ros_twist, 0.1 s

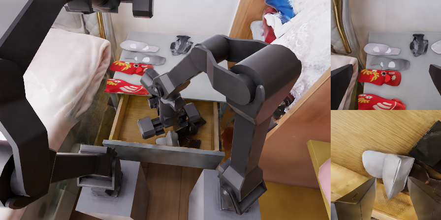R 199 19 280, -1 0 -100, 46 -89 0, 34. L 349 160 611, 75 -1 -66, -1 -100 0, 86. Camera -108 0 879, 55 6 -84, 11 -99 0

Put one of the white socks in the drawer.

right_twist: {linear: {x: -0.002, y: 0.000, z: 0.058}, angular: {x: 0.00, y: 0.00, z: 0.00}}
right_gripper: {position: 0.034}
left_twist: {linear: {x: 0.000, y: 0.000, z: 0.000}, angular: {x: 0.00, y: 0.00, z: 0.00}}
left_gripper: {position: 0.086}
